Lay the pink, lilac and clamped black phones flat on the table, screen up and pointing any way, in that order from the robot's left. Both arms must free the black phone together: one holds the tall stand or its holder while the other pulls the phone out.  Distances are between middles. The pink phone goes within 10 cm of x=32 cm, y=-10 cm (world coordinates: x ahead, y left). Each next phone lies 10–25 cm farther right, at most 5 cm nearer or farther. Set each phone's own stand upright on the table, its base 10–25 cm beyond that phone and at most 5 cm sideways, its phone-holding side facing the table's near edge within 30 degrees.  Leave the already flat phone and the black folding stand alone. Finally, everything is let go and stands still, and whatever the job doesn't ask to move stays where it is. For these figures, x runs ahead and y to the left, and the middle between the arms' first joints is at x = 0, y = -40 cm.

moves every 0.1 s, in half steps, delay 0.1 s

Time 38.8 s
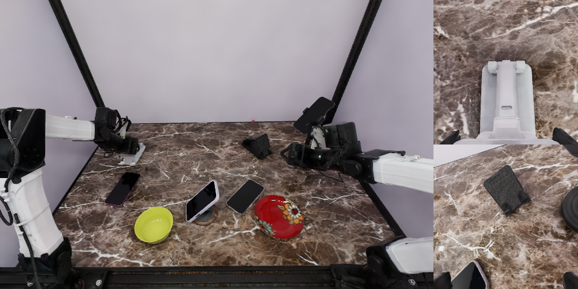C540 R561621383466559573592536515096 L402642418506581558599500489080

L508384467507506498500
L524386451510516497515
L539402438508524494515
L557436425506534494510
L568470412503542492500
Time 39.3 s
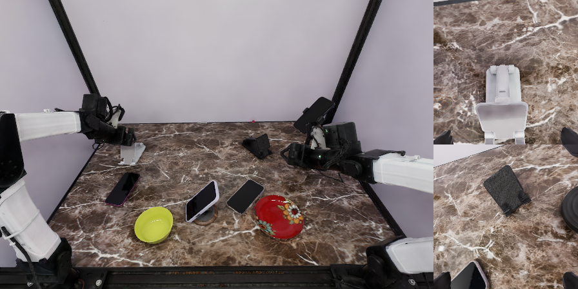C540 R561621383466559573592536515096 L404622412511576565599499484094

L567498414498542493500
L570506417500544494500
L571500419503544492500
L569498425505542493500
L573494426509544493500
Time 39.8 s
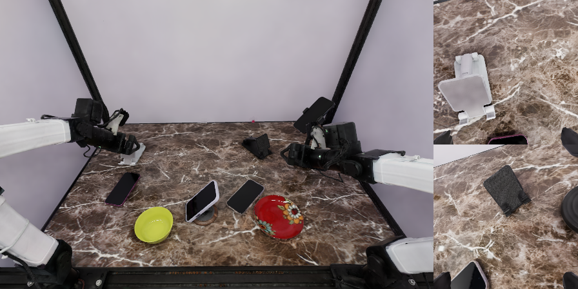C540 R561621383466559573592536515096 L415621397528575560593495463094

L574494424510546491500
L570500429509542493500
L572500428510544491500
L576498430512544490500
L570500434512542490500
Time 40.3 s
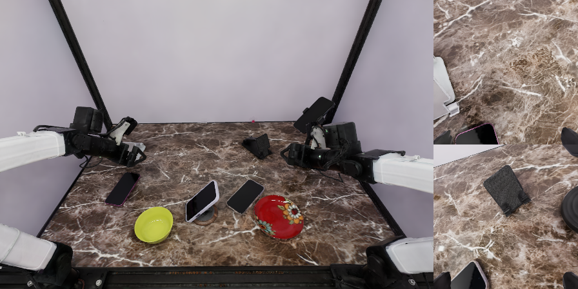C540 R561621383466559573592536515096 L425621386542572556584493446094

L574500431512544490500
L576500431512544490500
L570502434512542490500
L574506431512544490500
L574506431512544490500
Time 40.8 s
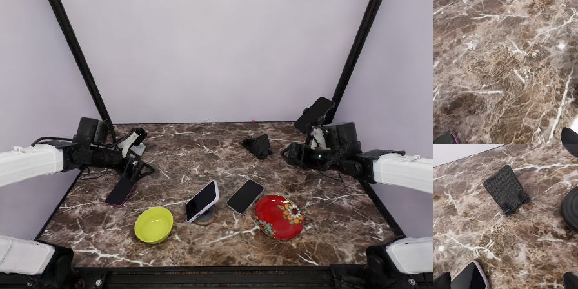C540 R561621383466559573592536515096 L438622374558566547567493427094

L568506435512542490500
L570506434512542490500
L573506433513542488500
L569506438511540487500
L574508435511542487500
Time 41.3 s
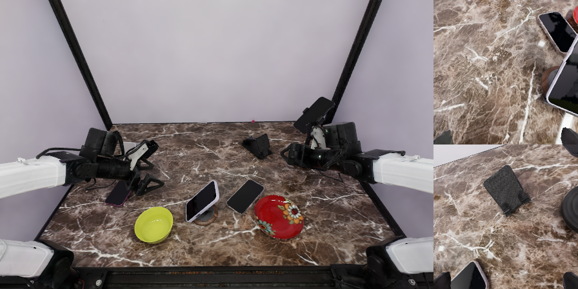C540 R561621383466559573592536515096 L450625362571562535548494413094

L574508437513542488500
L570510440513540488500
L571518445510538489500
L563520455508532490500
L561520460507530492500
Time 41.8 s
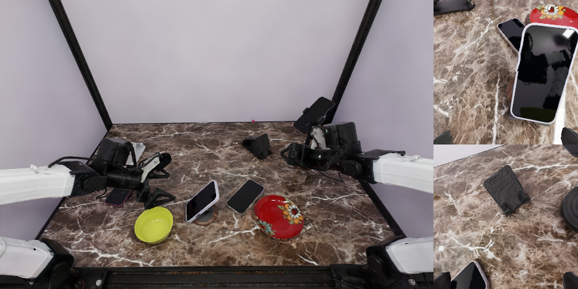C540 R561621383466559573592536515096 L463626353580556522529496405094

L548514466507524492500
L541512474506520494500
L533512480505516493500
L530516481504514495500
L525514483501512496500
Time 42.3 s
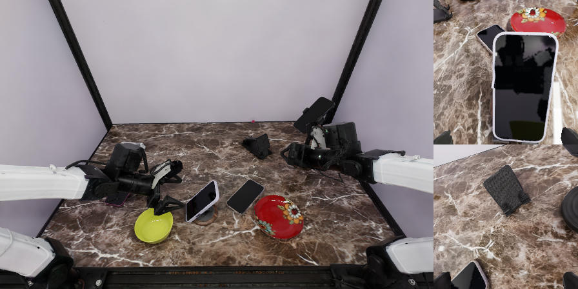C540 R561621383466559573592536515096 L470629350582554516521498402094

L523512483501510496500
L522512485501510496500
L522512487501508496500
L521512488501508496500
L514508490501506496500
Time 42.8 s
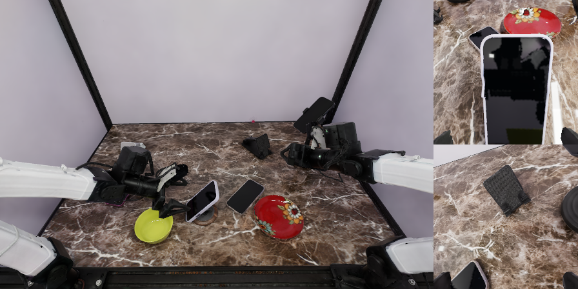C540 R561621383466559573592536515096 L474631349583553513517499401094

L510504491
L505502491
L505502491
L503504491
L503504491
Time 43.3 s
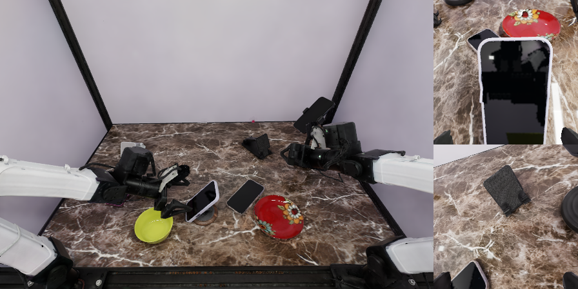C540 R561621383466559573592536515096 L475630349584552513516500401094

L501506490
L501508492
L499508491
L500506494
L499502496
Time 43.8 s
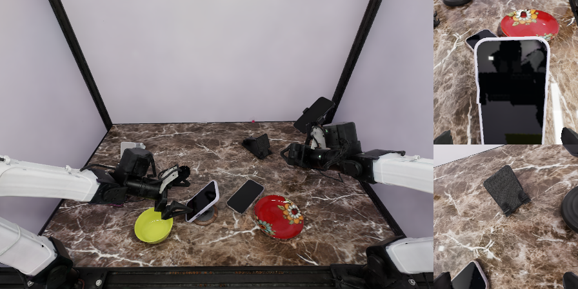C540 R561621383466559573592536515096 L475631348584552513515500401094

hold
hold
hold
hold
hold
